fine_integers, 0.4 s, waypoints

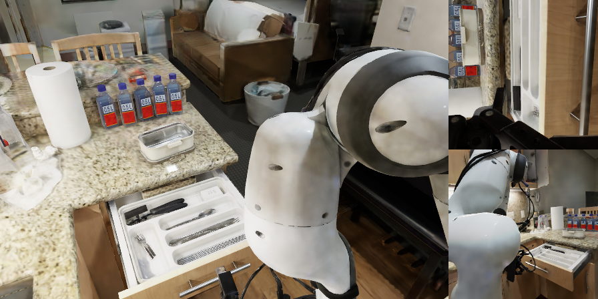R 382 208 -20, 95 -20 -25, -26 1 -97, 84. Camera 14 400 643, 73 -39 -56, -47 -88 0
38212,20809,-2027,-13070,15509,-12390,8420

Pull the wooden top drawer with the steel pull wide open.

38469,21115,-2091,-13097,15490,-12340,8420
